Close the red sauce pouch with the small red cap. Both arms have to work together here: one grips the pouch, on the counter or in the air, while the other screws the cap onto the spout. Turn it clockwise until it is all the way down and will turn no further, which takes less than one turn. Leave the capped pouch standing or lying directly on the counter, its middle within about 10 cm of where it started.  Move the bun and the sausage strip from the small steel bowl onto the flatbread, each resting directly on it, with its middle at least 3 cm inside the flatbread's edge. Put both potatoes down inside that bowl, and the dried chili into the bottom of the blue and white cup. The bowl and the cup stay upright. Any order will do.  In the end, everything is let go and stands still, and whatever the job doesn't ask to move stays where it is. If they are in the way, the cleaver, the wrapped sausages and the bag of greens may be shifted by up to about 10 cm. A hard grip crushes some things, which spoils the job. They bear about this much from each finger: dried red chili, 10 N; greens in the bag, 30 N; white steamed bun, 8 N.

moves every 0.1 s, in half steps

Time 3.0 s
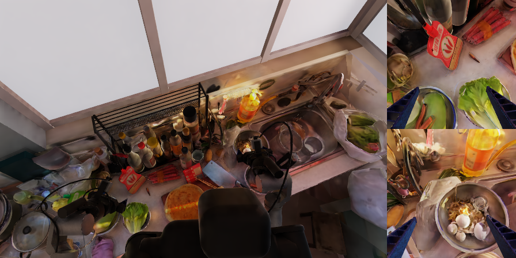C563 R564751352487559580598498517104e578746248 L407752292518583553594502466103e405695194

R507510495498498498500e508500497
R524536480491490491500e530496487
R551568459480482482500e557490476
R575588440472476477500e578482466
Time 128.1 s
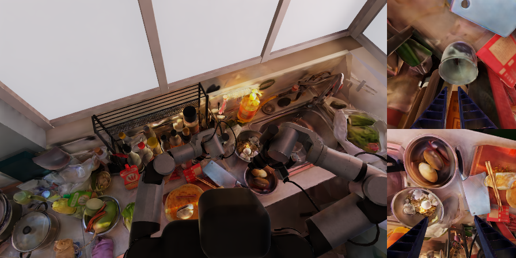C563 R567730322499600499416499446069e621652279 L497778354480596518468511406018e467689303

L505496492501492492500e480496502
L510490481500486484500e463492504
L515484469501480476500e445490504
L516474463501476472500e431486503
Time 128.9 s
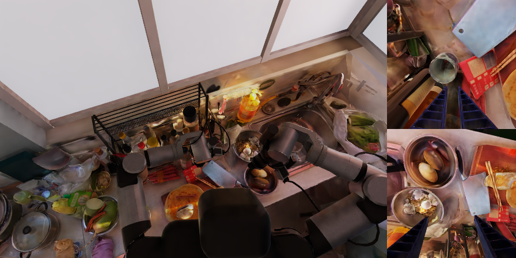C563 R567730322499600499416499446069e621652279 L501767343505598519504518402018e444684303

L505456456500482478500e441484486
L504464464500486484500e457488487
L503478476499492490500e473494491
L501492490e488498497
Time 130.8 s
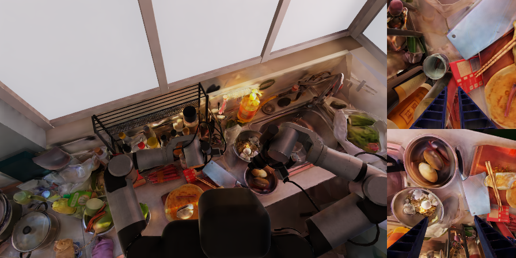C563 R567730322499600499416499446069e621652279 L502759336516597520517517403018e435681300

done
